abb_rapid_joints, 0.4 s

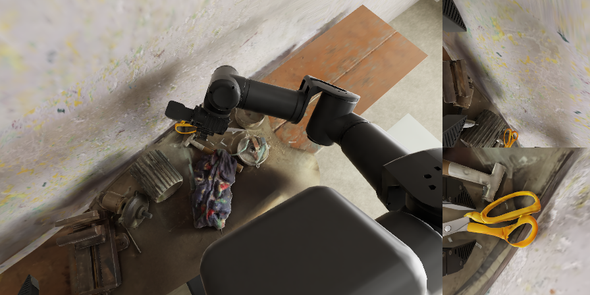R joints -49 -22 55 -86 -88 84 -51, 463 -85 19, 27 -2 -96, 67 -71 21, 45. L joints 37 26 80 -146 27 66 -74, 267 443 305, 73 -34 -59, -40 -91 2, 108. Camera 145 28 839, 26 -14 -95, -48 -88 0
T_ROB_R: MoveAbsJ [-48.5,-21.6,55.2,-85.5,-87.5,83.7,-50.8], vmax, fine, tool0;
T_ROB_R: g_MoveTo 44.8;
T_ROB_L: MoveAbsJ [37.3,26.0,79.9,-146.0,26.7,65.5,-73.6], vmax, fine, tool0;
T_ROB_L: g_MoveTo 107.8;

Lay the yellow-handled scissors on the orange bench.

T_ROB_R: MoveAbsJ [-50.5,-22.3,58.7,-84.7,-89.9,81.6,-51.4], vmax, fine, tool0;
T_ROB_R: g_MoveTo 0.0;
